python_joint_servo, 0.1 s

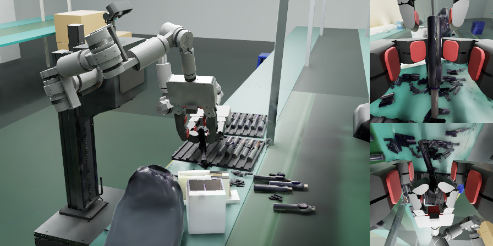R joints 20 72 7 -75 -64 -89 -32, 435 -120 196, -1 37 -93, -100 -6 -1, 93. L joints -99 -93 107 -106 -70 72 64, 433 -62 158, 13 -98 -15, -99 -11 -12, 3. Camera 935 -1681 852, -32 88 -34, 94 34 0
right.servo_j([0.343, 1.255, 0.130, -1.309, -1.116, -1.545, -0.562])
right.gripper.move(0.093)
left.servo_j([-1.728, -1.626, 1.866, -1.843, -1.228, 1.251, 1.111])
left.gripper.move(0.003)

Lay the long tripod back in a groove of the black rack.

right.servo_j([0.355, 1.236, 0.135, -1.306, -1.105, -1.565, -0.574])
right.gripper.move(0.106)
left.servo_j([-1.735, -1.621, 1.865, -1.856, -1.228, 1.258, 1.095])
left.gripper.move(0.000)
